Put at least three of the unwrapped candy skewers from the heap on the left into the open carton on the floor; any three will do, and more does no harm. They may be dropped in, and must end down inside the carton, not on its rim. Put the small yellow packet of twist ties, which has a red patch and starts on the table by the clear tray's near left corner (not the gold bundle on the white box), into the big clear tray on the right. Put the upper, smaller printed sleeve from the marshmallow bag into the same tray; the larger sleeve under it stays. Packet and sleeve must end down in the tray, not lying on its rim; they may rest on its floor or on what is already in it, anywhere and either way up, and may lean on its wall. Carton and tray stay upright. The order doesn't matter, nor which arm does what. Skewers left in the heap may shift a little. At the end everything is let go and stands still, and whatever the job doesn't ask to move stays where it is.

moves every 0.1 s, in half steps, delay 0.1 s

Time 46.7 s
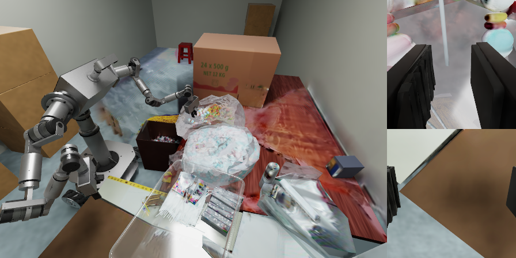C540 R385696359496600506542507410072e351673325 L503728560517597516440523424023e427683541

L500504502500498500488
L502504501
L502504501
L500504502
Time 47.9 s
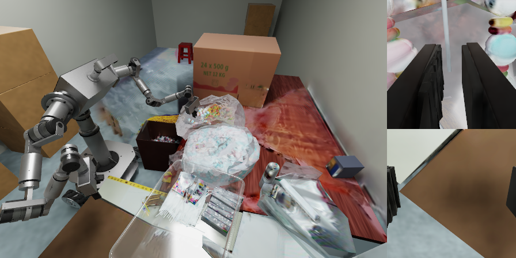C540 R385696359496600506542507410072e351673325 L505729561518597516440524423012e427685543

L502506500
L500504500
L500504502
L502506501500498500500
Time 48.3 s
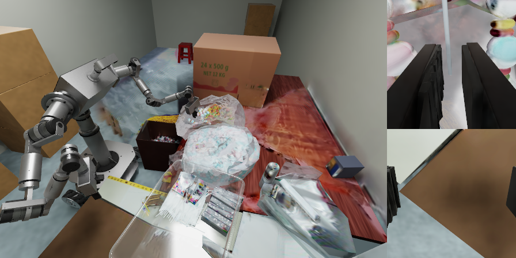C540 R385696359496600506542507410072e351673325 L505730561518597516440524423012e427685544

L502504501e501508512
L500502502e501508514
L501504504
L500506502
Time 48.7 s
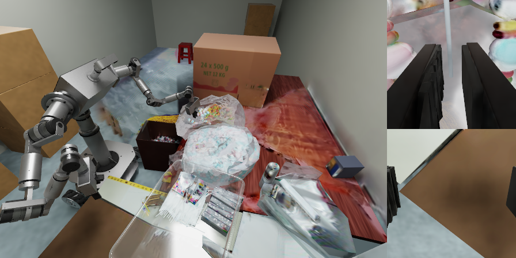C540 R385696359496600506542507410072e351673325 L505731561517597516441523423012e428686545

L500506500
L502504501
L502504501
L500506502
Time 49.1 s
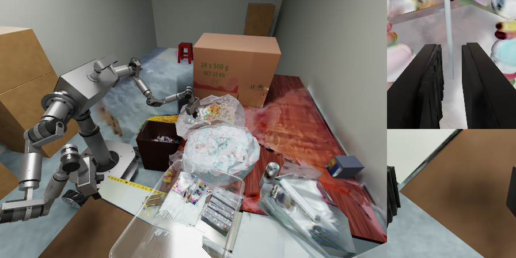C540 R385696359496600506542507410072e351673325 L506732561518597516441524423012e428686546

L500506500
L500504500
L502502501
L500504502
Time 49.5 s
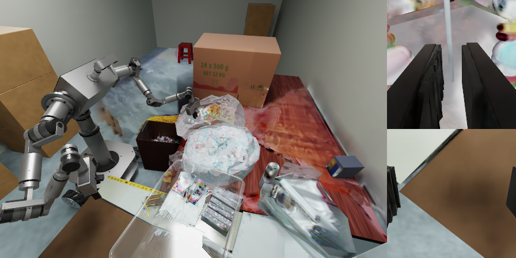C540 R385696359496600506542507410072e351673325 L506732561518597516441524423012e428686546

L500506500
L500506500
L500504502e501508512
L500504502e501508512
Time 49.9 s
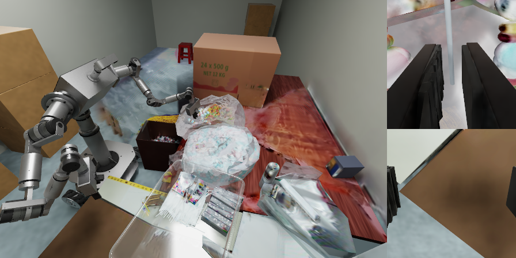C540 R385696359496600506542507410072e351673325 L506733561518597516441524423012e427687546

L502506501
L500504500
L500504500
L502506501
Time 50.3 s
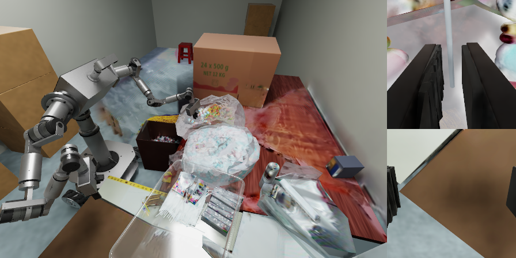C540 R385696359496600506542507410072e351673325 L506734562518597516441524423012e428688548

L500506502
L500504500
L500504500
L500504500
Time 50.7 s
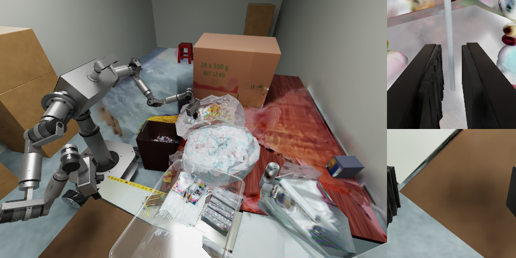C540 R385696359496600506542507410072e351673325 L506735562518597516441524423012e428688548

L500506502
L500506502
L500504500
L500500500
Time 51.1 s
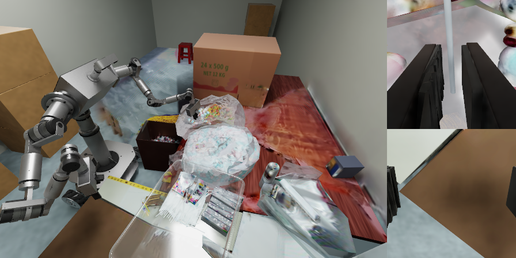C540 R385696359496600506542507410072e351673325 L507736562518597516441524423012e427688548

hold
hold
L498498499
L498496499
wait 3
L500502500503500497500
L500504498505500495500
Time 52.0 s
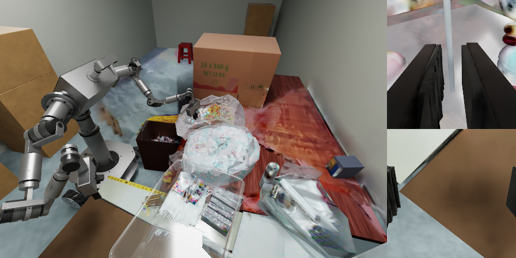C540 R385696359496600506542507410072e351673325 L506736562518597517441524423012e427688548

L498504499507502494500
L497504497507502496500
hold
L500502498505500495500
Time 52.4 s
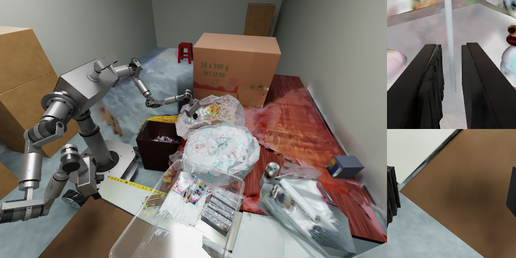C540 R385696359496600506542507410072e351673325 L507736562521595521442529424012e425690548

L500502498507500494500
L499504496507502494500
L500504498507502494500
L500500500500500500500
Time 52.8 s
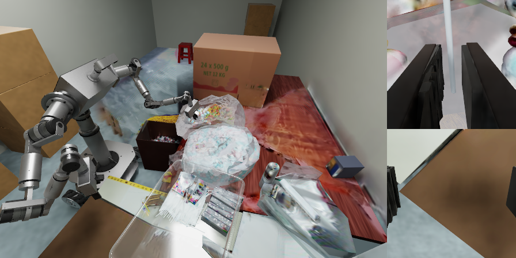C540 R385696359496600506542507410072e351673325 L507736562525593525443535426012e422691548

L500500500500500500500
hold
hold
hold
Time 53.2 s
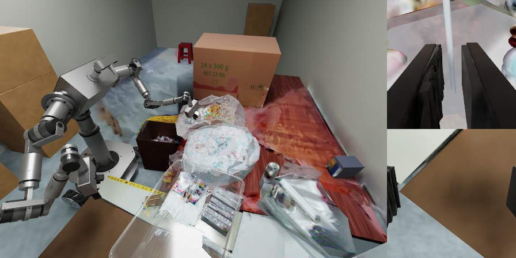C540 R385696359496600506542507410072e351673325 L507736562525593526443536426012e422691547

hold
L500500500500500500488
L500500500500500500488
L498502499
hold
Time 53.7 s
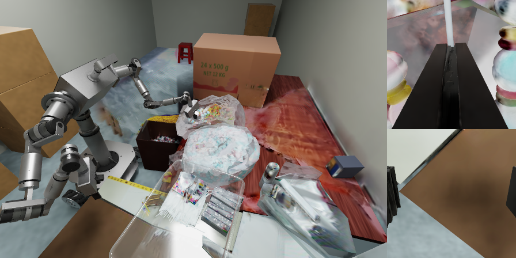C540 R385696359496600506542507410072e351673325 L506736562525593525443536426000e422691547

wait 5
L497500497
L497500495498502500500
L497500495
L497500497
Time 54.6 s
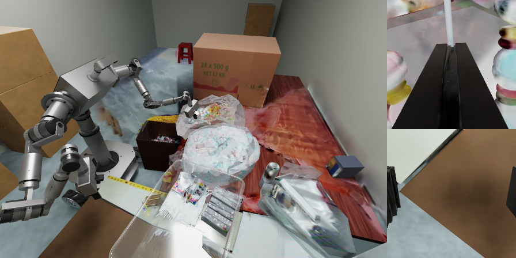C540 R385696359496600506542507410072e351673325 L506735562526593525443535426000e422691547

L497502497499502502514
L497502497497502503509
L497500497497502503500e505504513
L499500494e505504513
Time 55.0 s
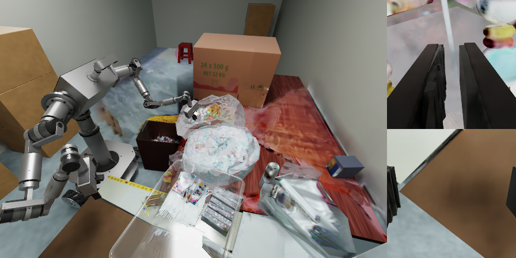C540 R385696359496600506542507410072e351673325 L505736560523595522440532426009e422691547

L500502498498502500500
L497502497497502503500
L497502497
L499502496498502500500
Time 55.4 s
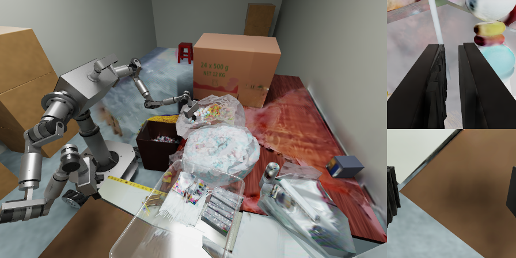C540 R385696359496600506542507410072e351673325 L504737559521596520439529426008e423692549

L500502498497502503500
L500504498
L500504498498502500500
hold
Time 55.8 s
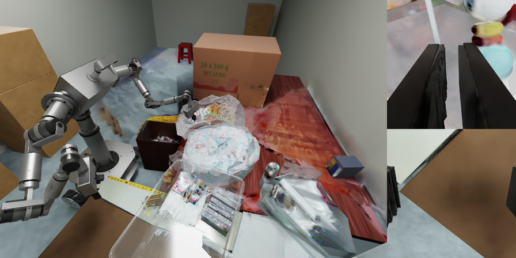C540 R385696359496600506542507410072e351673325 L504738559520596518438527427008e423691549

hold
Le502504510
Le502504510
hold
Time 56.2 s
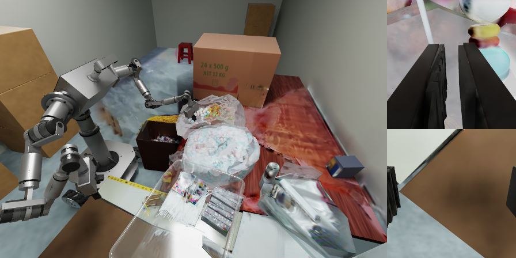C540 R385696359496600506542507410072e351673325 L504738558520597517437526427008e423692550

hold
hold
hold
L500492498
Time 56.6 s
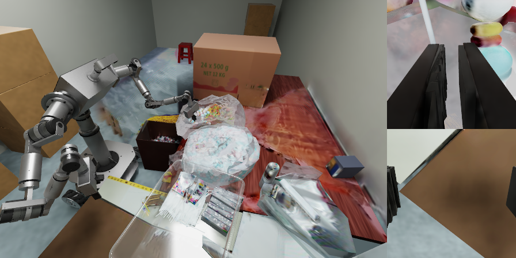C540 R385696359496600506542507410072e351673325 L504738558520596517437526427008e423692550

L497484497
L500480500500496500507
L503478503500492500507
L506480507500490500500
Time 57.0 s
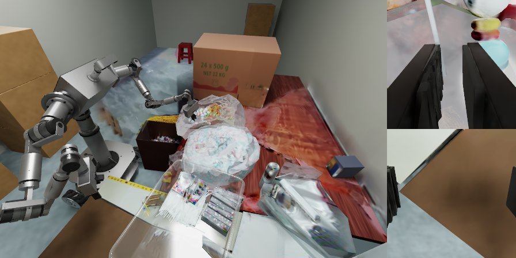C540 R385696359496600506542507410072e351673325 L503735558519597518438526426014e424691549

L506484507500490500500
L503492503
hold
hold
